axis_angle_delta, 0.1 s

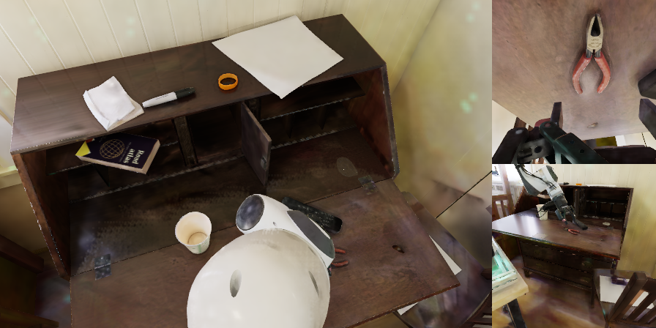R 488 -97 49, 15 -58 -80, 98 20 4, 78. Camera 197 69 837, 55 9 -83, 15 -99 0

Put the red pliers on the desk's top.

position: 0.0 -0.1 0.0; rotation: -0.82 -0.30 0.49 0.1; gripper: 7.7
